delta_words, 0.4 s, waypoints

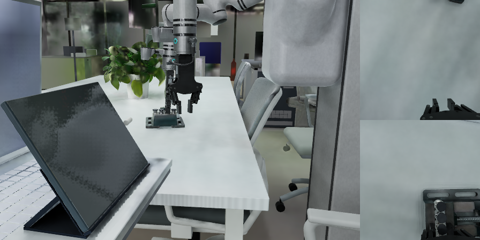R -43 220 1169, -7 100 -1, -9 0 100, 30. L 12 158 856, 0 100 0, 94 0 33, 25. Camera 283, 0 22 98, 100 0 0

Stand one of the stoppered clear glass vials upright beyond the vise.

R left 1 down 3 away 1 tipaway 0 close 8 L right 0 open 1
